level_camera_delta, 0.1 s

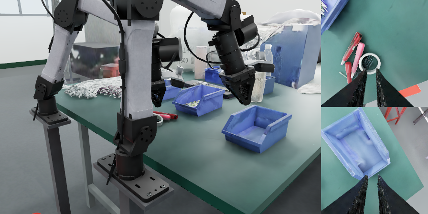R 237 218 680, 38 92 -5, 13 -11 -99, 21. L -9 272 820, 14 98 15, 7 14 -99, 20. Camera 357, 0 33 94, 100 0 0

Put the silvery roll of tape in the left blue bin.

R505492491500500497501 L484499490501503510499
